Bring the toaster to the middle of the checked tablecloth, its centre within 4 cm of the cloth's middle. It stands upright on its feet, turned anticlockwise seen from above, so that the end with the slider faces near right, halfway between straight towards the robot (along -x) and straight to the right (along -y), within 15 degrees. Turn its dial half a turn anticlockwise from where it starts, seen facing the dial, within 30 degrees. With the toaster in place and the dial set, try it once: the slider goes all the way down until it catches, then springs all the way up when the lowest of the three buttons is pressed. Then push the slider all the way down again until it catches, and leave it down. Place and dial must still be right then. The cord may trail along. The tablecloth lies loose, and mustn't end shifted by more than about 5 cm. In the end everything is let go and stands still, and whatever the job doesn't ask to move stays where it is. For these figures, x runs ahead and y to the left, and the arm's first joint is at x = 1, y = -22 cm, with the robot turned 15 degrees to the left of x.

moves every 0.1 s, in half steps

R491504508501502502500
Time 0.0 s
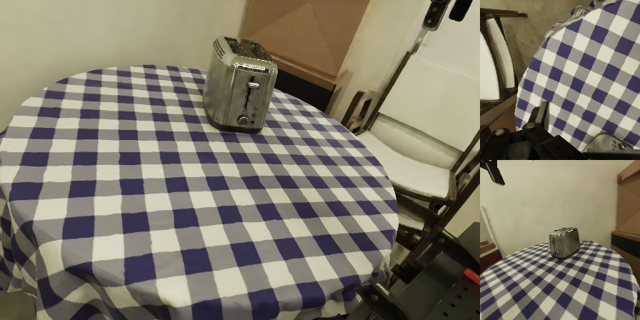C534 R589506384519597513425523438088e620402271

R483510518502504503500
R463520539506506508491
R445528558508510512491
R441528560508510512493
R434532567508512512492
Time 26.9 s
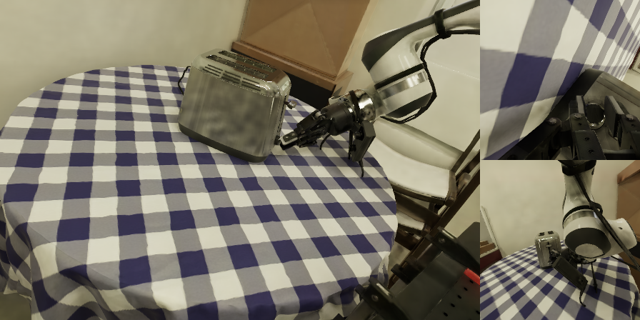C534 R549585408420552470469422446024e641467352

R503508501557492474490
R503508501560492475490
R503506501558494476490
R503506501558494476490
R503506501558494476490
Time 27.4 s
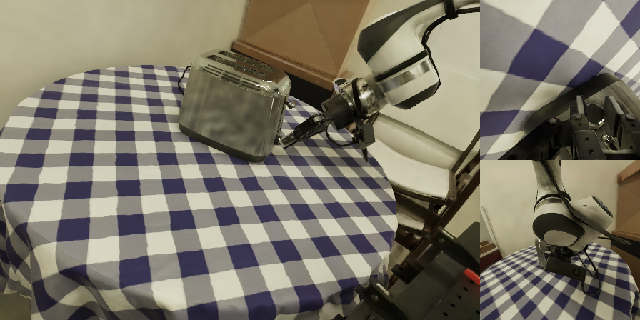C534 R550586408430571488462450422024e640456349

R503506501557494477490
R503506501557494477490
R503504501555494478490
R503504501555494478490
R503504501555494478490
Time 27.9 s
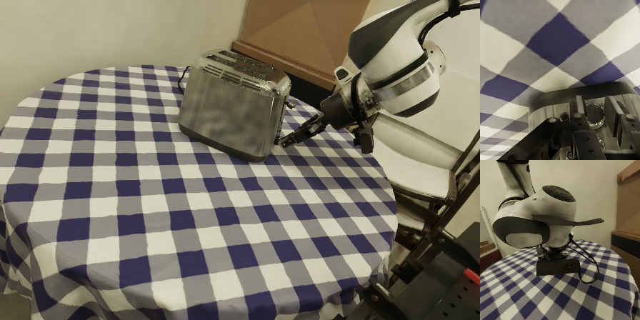C534 R550586409442581513461487409024e639453348

R503504501539496484490
R502504499525498491490
R502504499511498498522
R500504500504498499522
R502502499501498502522
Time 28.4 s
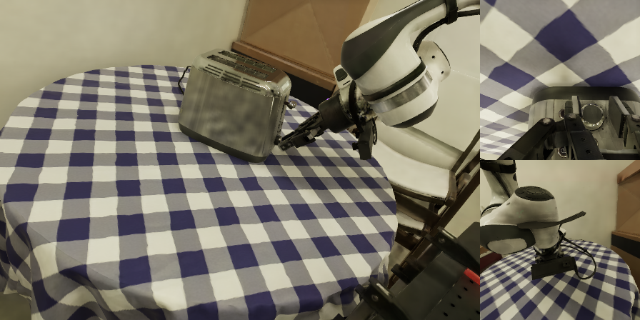C534 R550586409447582522462501408038e637454349

R504498499498500504514
R506496501482502509500
R507496500465504516500
R504494502452506522500
R504490509448508522500
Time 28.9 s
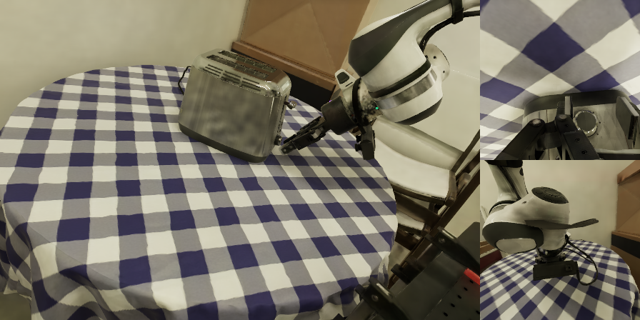C534 R551587407441580511463485409046e640454348

R502488511446510524500
R498488511443510523500
R494488509443510523500
R492488510443510523500
R487492513443510523500
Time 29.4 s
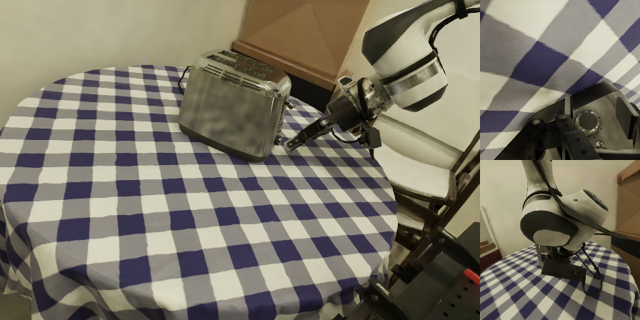C534 R552585406432572488463452421046e642455348

R481496515442512524500
R476500518443512526500
R474504519443512526500
R473504520443510526500
R473504520441510527500
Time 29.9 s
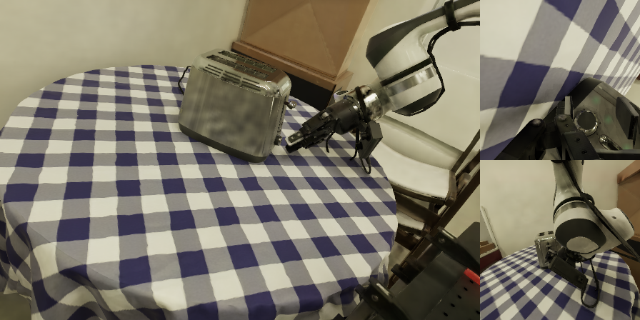C534 R551584405422555470468424443046e643463350

R477504523458508520500
R479504523473506513500
R482502519484504508500
R484496515489504505500
R487494513491502504500
